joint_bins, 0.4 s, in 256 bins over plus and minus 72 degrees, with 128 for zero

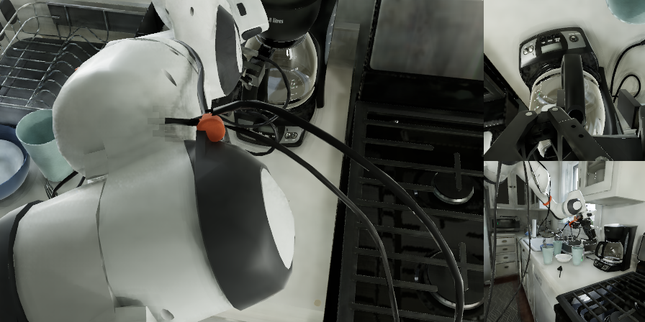R joints 14 32 -34 -98 5 149 32, 734 -238 199, 34 -33 -88, 74 68 3, 58. Camera 3 9 906, 60 -21 -77, -35 -94 -2

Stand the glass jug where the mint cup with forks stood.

128 128 128 128 128 128 128 166
